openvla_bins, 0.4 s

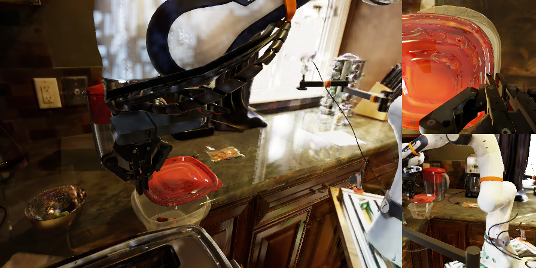R -117 104 454, -2 92 40, -82 21 -53, 9. Camera 409, 4 -92 -38

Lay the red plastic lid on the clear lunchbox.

128 137 128 127 127 127 0
